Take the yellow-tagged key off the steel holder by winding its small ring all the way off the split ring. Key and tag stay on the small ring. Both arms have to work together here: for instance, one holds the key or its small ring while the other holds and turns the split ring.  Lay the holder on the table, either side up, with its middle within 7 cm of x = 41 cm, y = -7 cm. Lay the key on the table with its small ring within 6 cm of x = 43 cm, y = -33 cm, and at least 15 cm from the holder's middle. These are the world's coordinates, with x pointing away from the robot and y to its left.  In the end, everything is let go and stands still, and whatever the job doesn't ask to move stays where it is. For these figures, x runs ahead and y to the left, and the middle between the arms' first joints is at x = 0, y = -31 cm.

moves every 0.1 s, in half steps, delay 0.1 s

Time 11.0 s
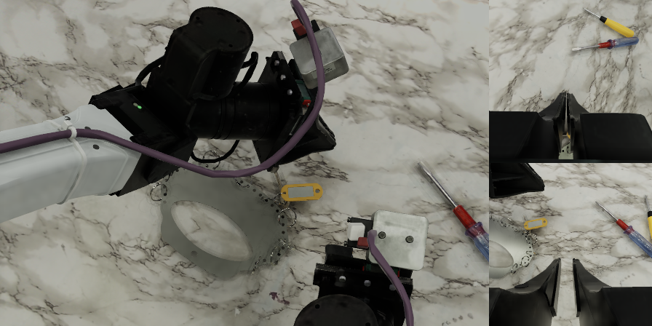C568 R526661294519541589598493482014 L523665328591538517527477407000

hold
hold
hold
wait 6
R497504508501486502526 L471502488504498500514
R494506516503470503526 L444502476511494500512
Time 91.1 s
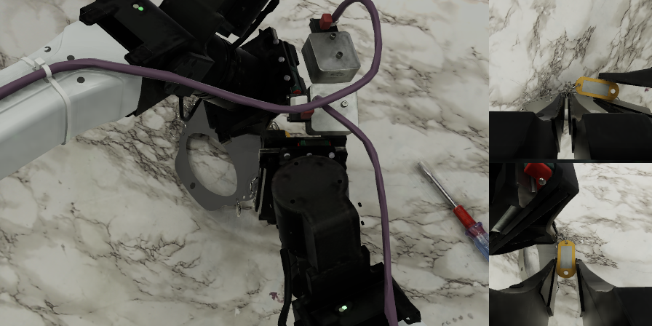C568 R507663323490539591599509507020 L504665331558581514524499403002

R494494485494496500490 L509504507
R494494485494496500490 L509504507
R494496485494496502490 L508504508
R494496485494496502490 L508504508
R494494481494496502490 L509504507
R496494474494496502490 L509504507
R491494473494496500490 L509504507
R487498473492496501490 L508504508
R480500474492498501490 L506506508500504506499
R476500473494496500490 L506506508499502513499
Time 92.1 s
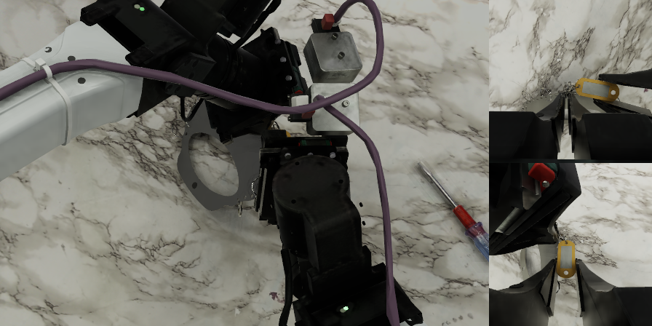C568 R507662323490539591599509507020 L505664331557581513523499403002

R472498475494496500490 L506508508498502520499
R472500475494498500490 L505510507499502524499
R470500476494496500490 L503510507501502519499
R470500476493496503490 L500510506503502512499
R473500477493494503490 L499510507505502507499
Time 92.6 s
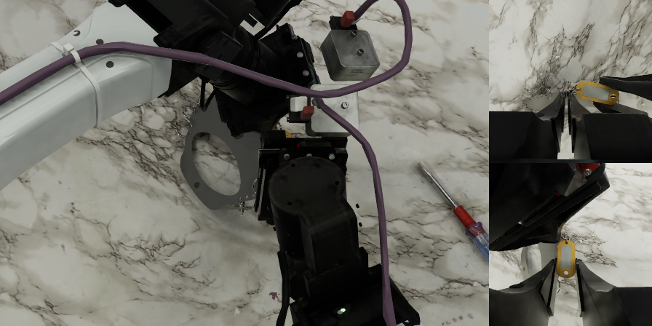C568 R507662322492539592600509505020 L505664331549586510523498403002

R474500478493494503490 L502508510506502504499
R476498480494494502490 L505506511507504501499
R476498480494494502490 L505506511507504501499
R476498480494494502490 L506506510507504501499
R476498480494494502490 L505506511505502502499
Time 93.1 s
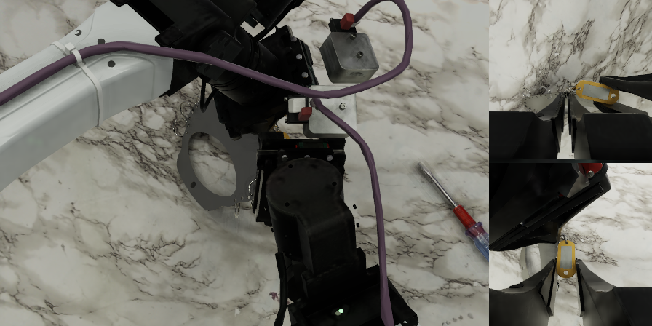C568 R507663322492539592599509505020 L505665330549587510523498403002

R476498480494494502490 L505506511505502502499
R476498480494494502490 L506506510505502502499
R476498480494494502490 L506506510507502501499
R476498480494494502490 L506506510507502501499
R477500481494494500490 L507506512507502501499
R477498481494494502490 L507506512507502501499
R472498479494494502490 L507506512507502501499
R466498480494494502490 L506506510507502501499
R466498480494494502490 L506506510507502501499
R464498480494494502490 L507506512506502500499
R460496482494494502490 L507506512506502500499
R461496484494494502490 L510506513506502500499
R463496483494494502490 L510504513506502500499
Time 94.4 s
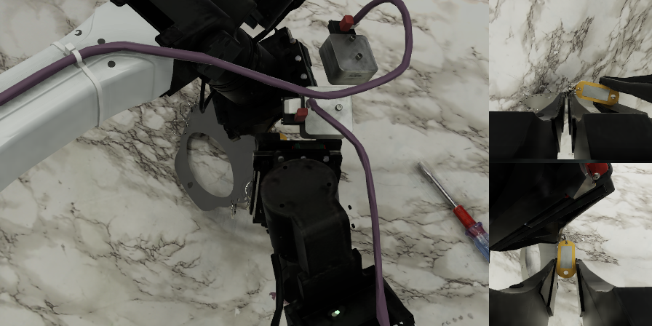C568 R506663322492540591600508505020 L504665330548587509523498403002

R465498484495494504490 L511504515508502499499
R465496484497494503490 L511504517508502499499
R466496486497494503490 L511504517508502499499
R466496486497494503490 L511504517508502499499
R466496486497494503490 L511504517508502499499
R466496486497494503490 L511504517508502499499
R466496486497494503490 L511504517508502499499
R466496486497494503490 L513504516508502499499
R466496486497494503490 L513504516508502499499
R466496486497494503490 L511504517508502499499
R466496486497494503490 L511504517508502499499
R466496486497492503490 L513504516508502499499
R466496486497492503490 L513502516508502499499
R468496485497492503490 L516504517508502499499
R469496487497492503490 L518506518508502499499
R469496487497492503490 L520508518508502499499
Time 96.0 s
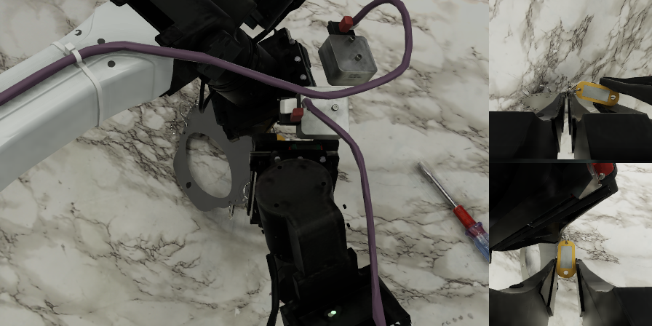C568 R505663322493540591600508504020 L504665330547588509523498403002

R470498486497492503490 L525508518508502499499
R470498486495492504490 L527510519509502496499
R470498486495492504490 L530510520509502496499
R469498487497492503490 L527510519509502496499
R469496487497492503490 L526510520509502496499
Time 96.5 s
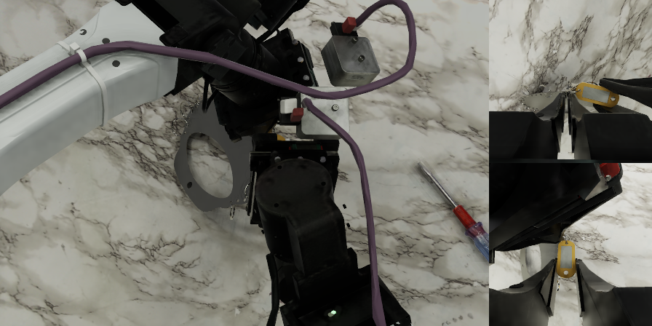C568 R506663322493541591600508504020 L505665330546588509523498403002

R469496487497492503490 L526508520509502496499
R469496487497492503490 L524508520509502496499
R469496487497492503490 L524508520509502496499
R467496488497492503490 L523508519509502496499
R467496488498492505490 L523508519507502497499
R467496488498492505490 L523508519509502496499
R467496488498492505490 L523508519509502496499
R466496486496492506490 L523508519509502496499
R466496486496492506490 L523508519509502496499
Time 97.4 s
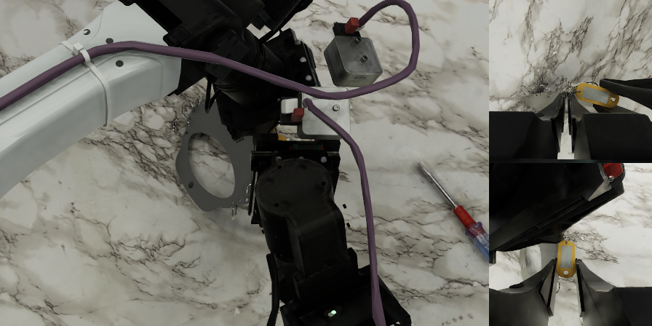C568 R506663322494541591600508503020 L505665330546588509522498403002

R467496488496492506490 L523508519509502496499
R466496486497490503490 L523508519508502494499
R479498491497490503490 L523508519508502494499
R491498495497490503490 L523508519509502496499
R490498496496490506490 L523508519508502494499
R492496497498490505490 L523508519508502494499
R493494499497490503490 L522510517507502495499
R496494500497492503490 L520510516506502498499
R495496498496492502490 L517510515506502498499
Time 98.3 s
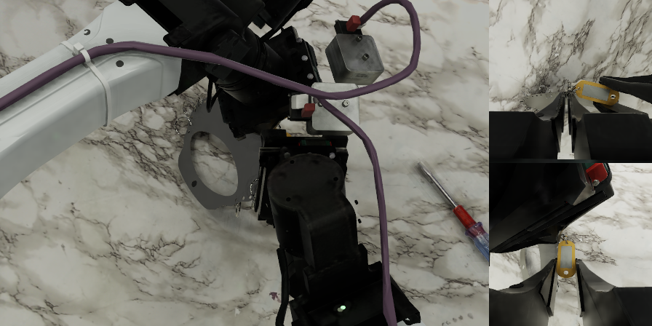C568 R508663323492541591599510505020 L506665331547588510522499403002

R496494500496492502490 L516510513506502498499
R497492503498492501490 L514510512
R498492505498492501490 L513510510
R498494505497494499490 L510512509
R497494508497494499490 L509512507
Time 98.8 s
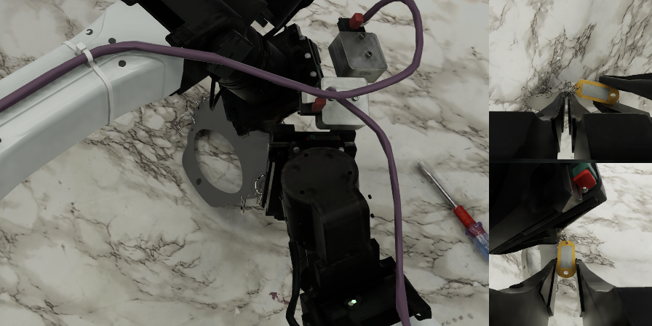C568 R509662324490541591599511506020 L507665331548587511522500403002

R496494506497494499490 L507512506
R493496505 L506514504
R493496503 L504514505
R493498503 L503514503
R492498501 L503514503
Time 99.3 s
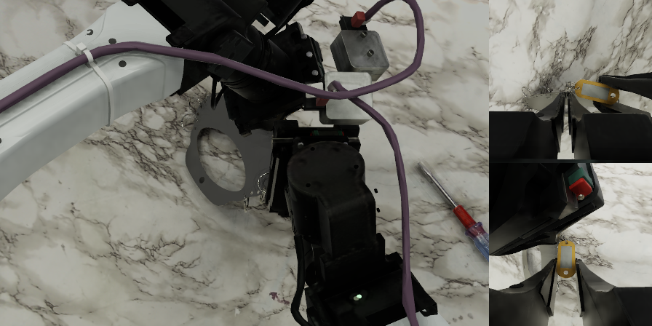C568 R509662324490541590599510506020 L507664332549586512522500402002

R490498502 L503514503
R490498502 L503514503
R490498502 L503514503
R492498501 L503514503
R490498502 L503514503
R490498502 L503514503
R490498502 L503514503
R492498501 L503514503
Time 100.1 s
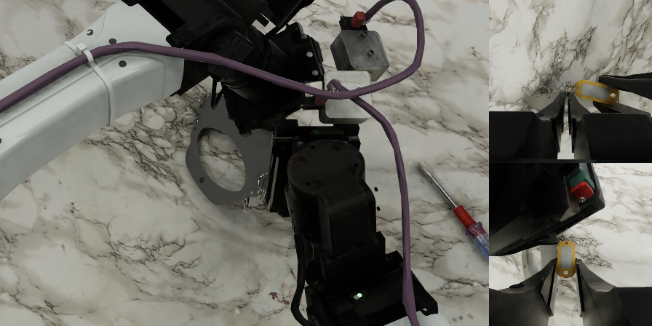C568 R509662324490542590599510507020 L507664332549586512522500402002

R492498501 L503516503
R492498501 L503514503
R492494506 L503514503
R491492510 L503514503
R494492516 L503514503
R492492518 L503514503
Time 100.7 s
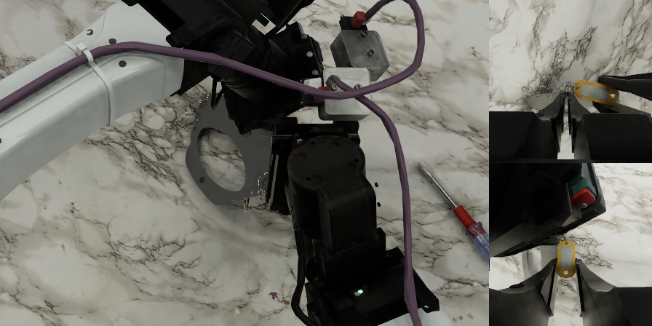C568 R509661325490543590599510507020 L507664332549586512522501403002

R494492516 L504516500
R494494511 L505516496
R493494509 L504518494
R493494509 L504518494
R493494509 L504518494
R492494508 L503518492
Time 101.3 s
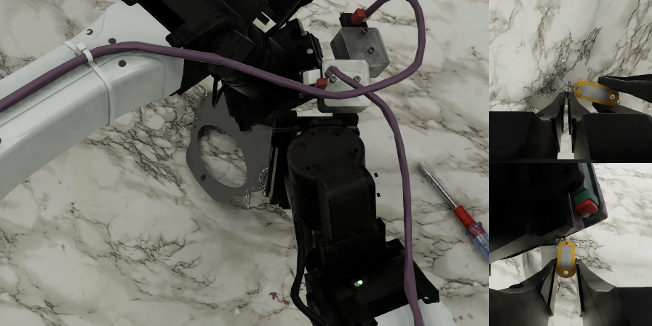C568 R509661326489543590599509507020 L507664333549586514523503403002

R494494507 L505518491494504502499
R493494505 L505518491494504502499
R493494505 L504516490494504502499
R493492505 L504516488494504502499
R493490503 L502512488
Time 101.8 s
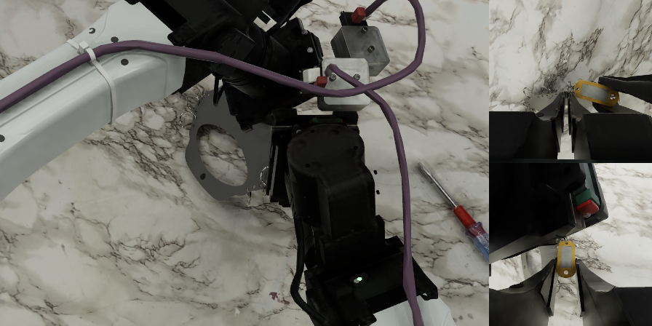C568 R509662326490544589599509507020 L507665334548586514523503403002

R493490503 L502512488
R493490503 L502512488
R493490503 L502510488
R494490502 L502510488
R494490502 L502510488
R494490502 L502510488
R494492502 L502510488
R494492502 L502510488
R496492502 L502510488
R496492502 L502510488
R496494502 L504512488
R496494502 L504510488
R498494501 L502510488
R499494503 L502512488
R501494502 L502512488
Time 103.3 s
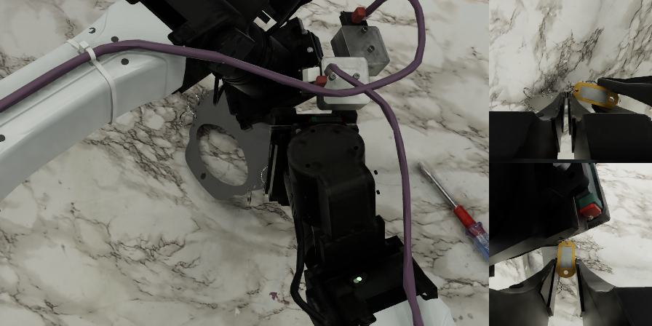C568 R509661327488542590599510508020 L507665334548586514523503403002

R501496502 L502512488
R500496500 L504512488
R498496501 L502512488
R498496501 L502512488
R501496502 L502512488
L504512488
L502512488
L502512488
L501512487
R505498502 L502512488
R512498502 L502512488
R514498503 L504512488
R519498503 L503512486
R518498501 L503512486
R518498501 L503514486494504502499
R518498501 L502514484494504502499
R517500499 L502514484494504502499
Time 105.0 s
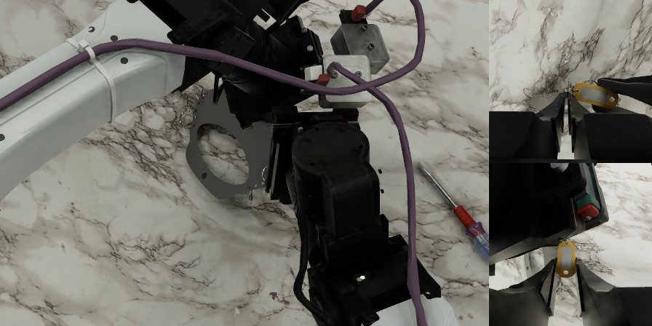C568 R509661327487542590599511509020 L507664334549586515524503403002

R519500499 L502514484494504502499
R517500499 L502514484494504502499
R517500499 L502514484494504502499
R517500499 L502514484494504502499
R514502498 L501514482494504502499
R514502496 L499516481494504502499
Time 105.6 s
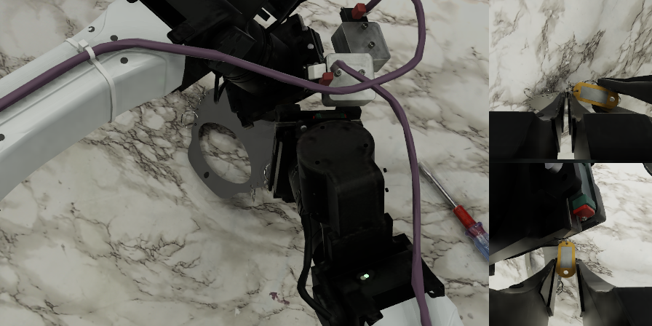C568 R510660328487542590599511510020 L508664335549585516524504403002

R511502495 L499516481493504505499
R511502495 L496516480493504505499
R508502494 L495518478492504506499
R508504494 L495518478492504506499
R506504493 L495518478492504506499
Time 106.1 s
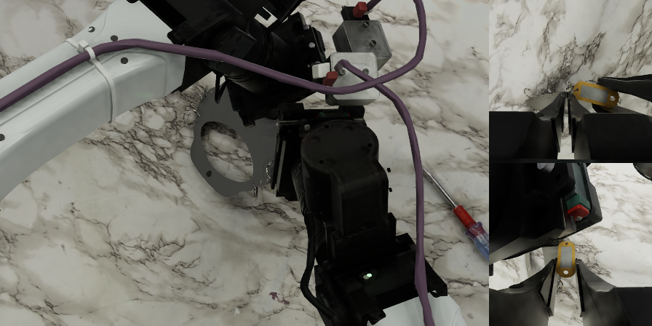C568 R510660328487541590599511509020 L508664335550585516524504403002

R507502495 L495518478492504506499
R505502496 L493516479492504506499
R505502496 L494516481492504506499
R505502496 L493516479492504506499
R505502496 L493516479492504506499
R504502498 L492516482492504506499
L492516482492504506499
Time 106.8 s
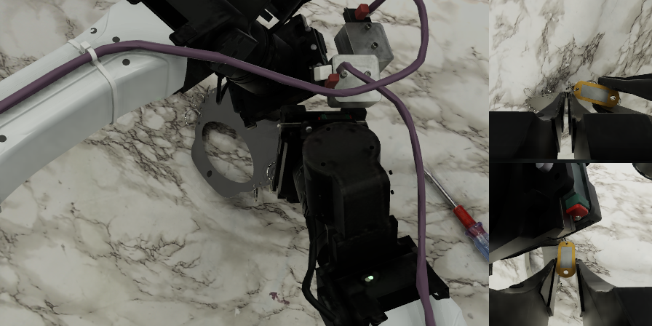C568 R511660327488542590599511509020 L509664335550585515523504403002

L492516482492504506499
L492516482492504506499
L492516482492504506499
L492516482493504505499
L490516482493504505499
L490516482493502505514
L490516482492502506512
L490516482492502506510
R481524495494492500490 L512500467487506495500
R463550494487486501490 L534480456488512486500
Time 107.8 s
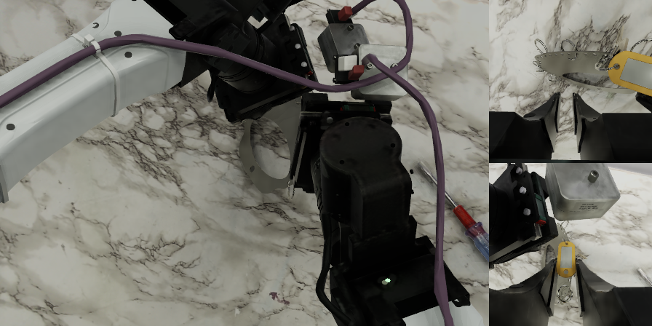C568 R517653328496536593600509501020 L502670339540590519527508404014

R460556493486486502490 L542472454490512482500
R463554494487486501490 L534468458493512468500
R468550492487488501490 L521466467496512454500
R482534492492492501490 L510460483502508443500
R491512495496496502490 L522446506511508433500
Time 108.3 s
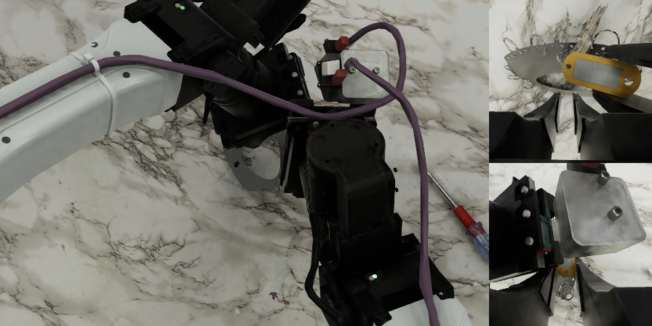C568 R512660328491542590599509506020 L501673329547588511523501403014

L531446522515506427500
L538452523516508424500
R504498498 L541456520514508425500
R504498500 L541452520517510426500
R504498500 L542444522519510425500
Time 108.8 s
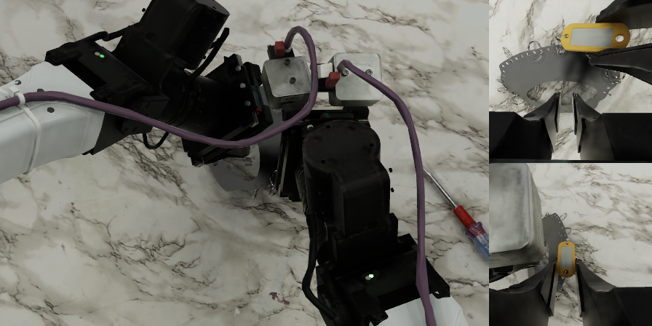C568 R512660328489542590599509507020 L499675329571569514523497403014

R504498498 L539438521520510424500
L536434520520512424500
L534430518520512424500
L533428517522512424500
L530432514521514426500
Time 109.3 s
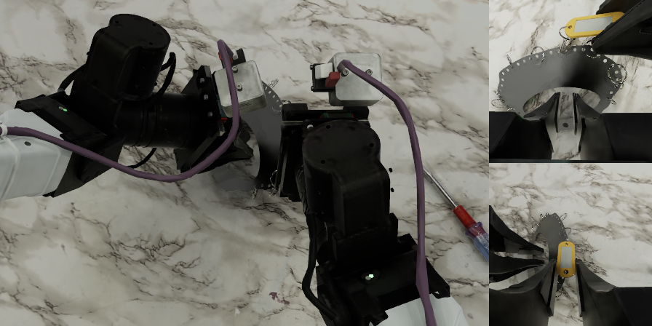C568 R512660328489542590599509507021 L501674331591538518522495403014

L524444512517512443500
L520454507514512460500
L515452505513510473500
R503496501 L512458504509510481500
R503494501 L506474500505508487500
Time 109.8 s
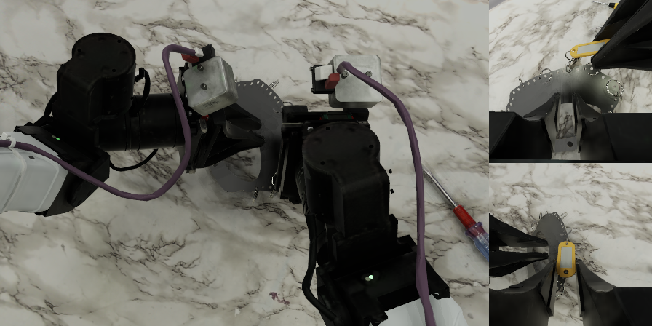C568 R512661327489542590599509507021 L503669332596521518519497402014

R501494502 L504482498504508490500
R501494502 L503486501503506492500
R501494502 L501494502502504495500
R503494501
R503494501
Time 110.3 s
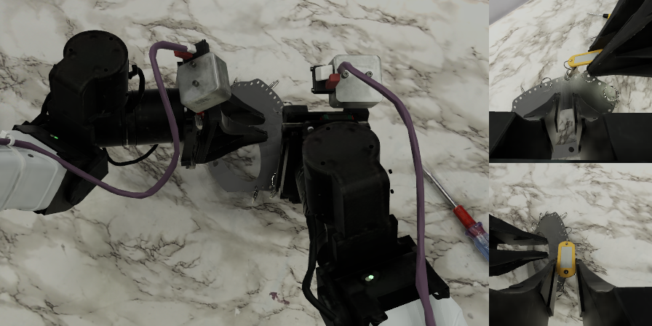C568 R512661327489542590599509507021 L504667332598516515516498401014

R503496501
R503496501
R502496499
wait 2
R500496500
R501494502
R501494502
R500496500 L508502503501508502500
R500496500 L517502504501518502500
L523504503501526502500
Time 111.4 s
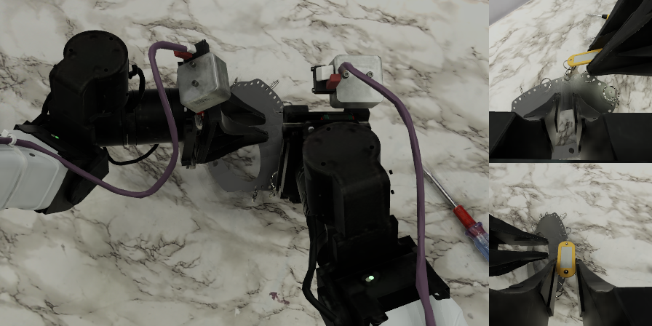C568 R512660327490542590599510507021 L505667333598515512512498401014

L521508498499528503500
L515510489497526503500
L514510486497520503500
L514508486497516503500
L514506488499514503500
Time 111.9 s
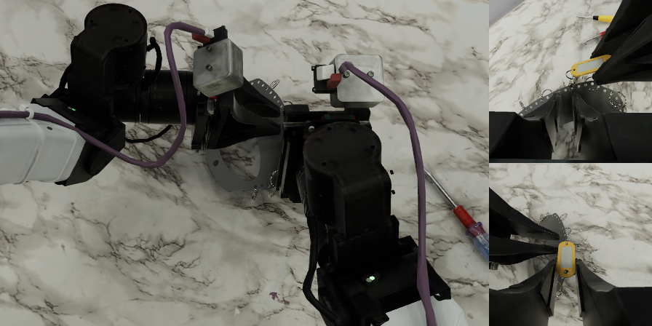C568 R512660327490542590599510507021 L508667334599516502502498400014

L518506490498512501500
L513506490498510501500
L511506489498508501500
L507504486499508503500
L508502488499508503500
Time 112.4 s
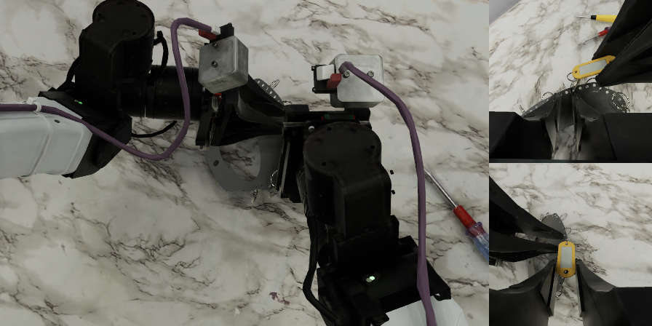C568 R512660327490542590599510507021 L509668334599515500500498400014

L506502489499506503500
L506500489500506500500
L505502487
L504502490
L503502492
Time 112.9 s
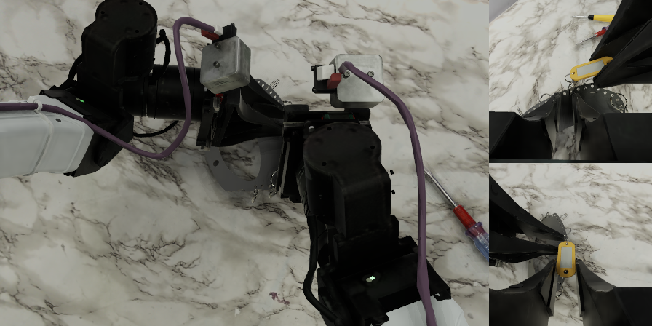C568 R512660327490542590599510507021 L510668333599516497498497400014

hold
hold
hold
L498502501498500501486
L498502501498500501486
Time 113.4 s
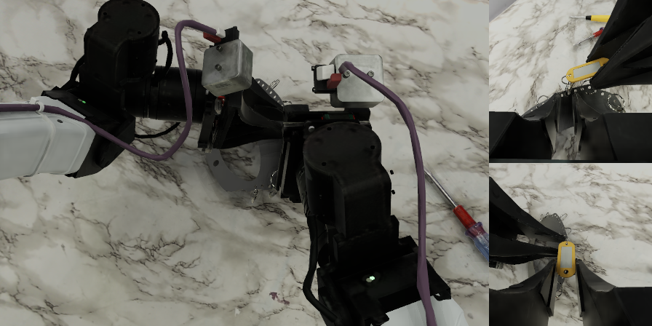C568 R512660327490542590599510507021 L510668333599516497497498400007

L498502501498500501493
hold
hold
hold
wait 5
L500502500502498514498
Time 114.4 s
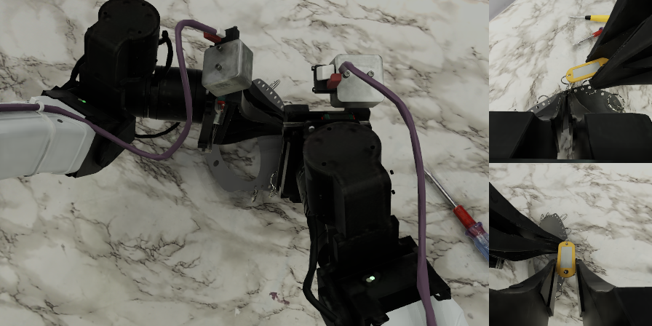C568 R512660327490542590599510507021 L510668333599516496497497400003

L503500501503498529498
L502500499506496541498
R497494503 L500496496507494549498
R497494503 L494496496511492552498
R497494503 L490498498512492554498
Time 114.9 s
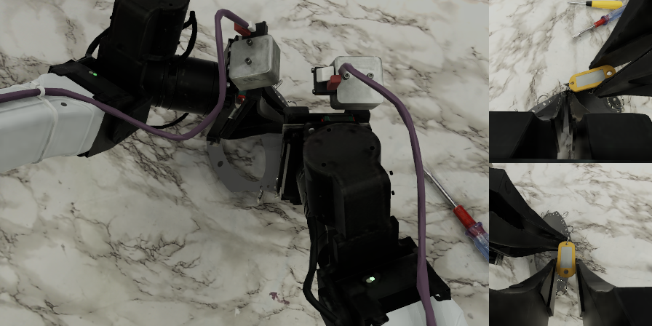C568 R513661327490542590599509506021 L513668333593537496496498400003

R497494503 L486500497511494541498
R495494504 L485500495508494529498
R494494502 L483500496507496517498
R494494502 L487498499506494510498
R493492505 L489494500506494508498
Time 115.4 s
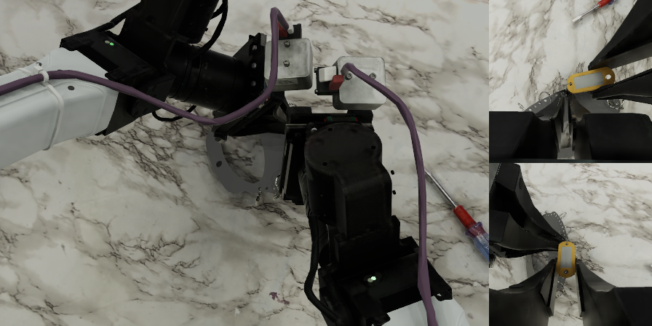C568 R513661327491543590599509506021 L512668333588548496496499400003

R495492504 L492494501505494507498
R495492504 L492494501504496505498
R496492506 L496494502
R498492505 L498496501
R497494503
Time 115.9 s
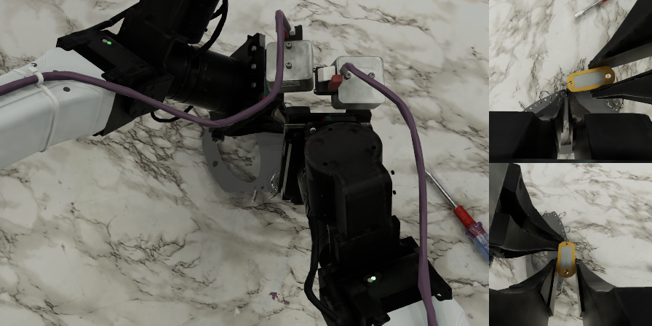C568 R512661327490542590599509507021 L511668333586551500499501400003

R499496503
R499496503
R499496503
R499496503
R499496503
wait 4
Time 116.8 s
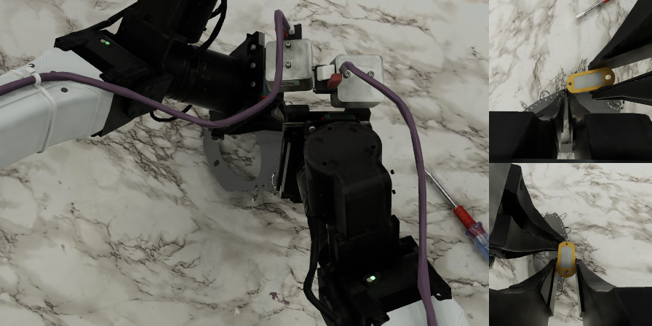C568 R512660327490542590599510507021 L511667333586550500499502400003

L499504498
L499504498
L499504498
R501500502504500500490 L499504498
R502500504509500501490 L499502498
R502498506513502501490 L501502497500500511498
R503498507518502501490 L501502497502500521498
R504498509520502502490 L501502497502498530498
R506500508522502502490 L502508495502498536498
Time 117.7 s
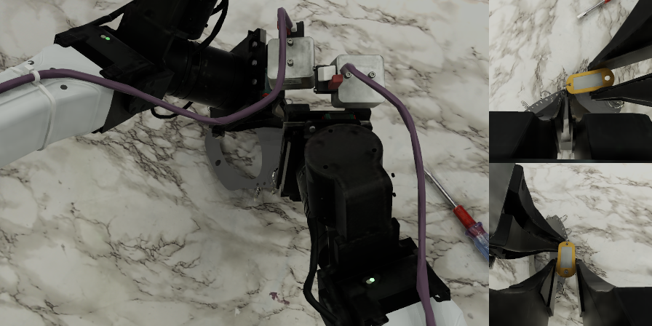C568 R512659329490537592599510507021 L511665334584553502499505400003

R506510504515502500490 L502518488498498531498
R506518498508500499490 L499528483495500524498
R503520497 L498532479492502516498
R502518495 L500530480490502513498
R500516496 L503528481491502510498
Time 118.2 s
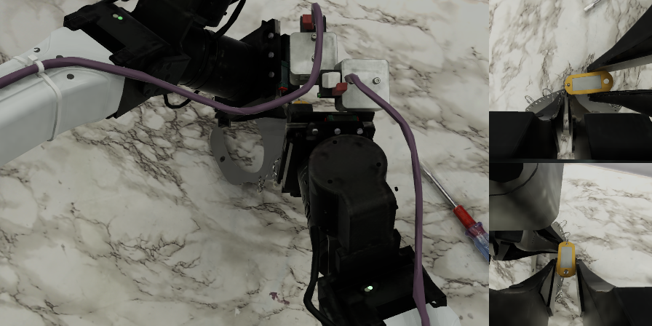C568 R513658329491531595599510506021 L511664335579561505500508400003

R500514496 L504526483491502510498
R501510497 L503522486492502508498
L502512488495502504498
R499492503 L501504493
R499490503 L502500495
